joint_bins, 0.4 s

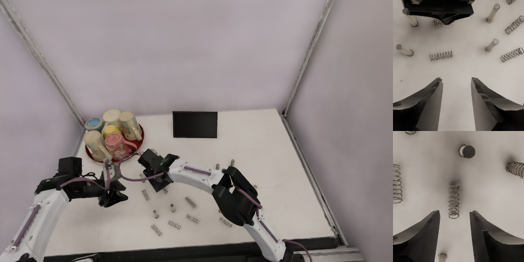R joints 54 128 106 -40 9 15, 318 101 51, 40 28 -88, 59 -81 1, 39. L joints 9 69 52 -52 54 65, 241 222 149, 28 -78 -55, -94 -35 3, 37. Camera -105 -46 859, 66 -1 -75, -5 -100 -3

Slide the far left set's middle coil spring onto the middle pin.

128 132 116 144 129 129 111 128 128 128 128 128 128 108
